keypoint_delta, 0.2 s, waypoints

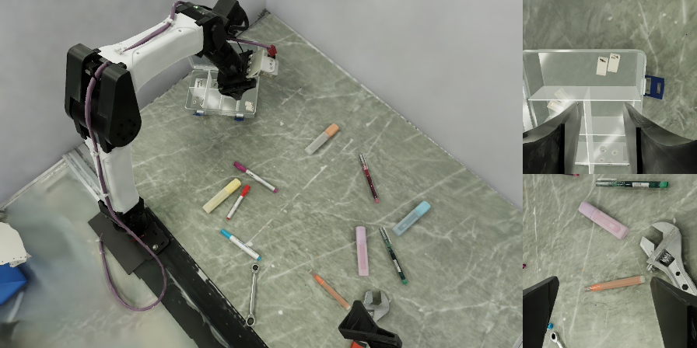R 211 606 -108, 50 48 72, 51 50 -70, 89. L -58 664 457, 46 89 -1, -10 4 -99, 39. Camera 748, 0 95 31, 100 0 0

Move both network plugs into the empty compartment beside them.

R500500500 L496506496502496487504501495
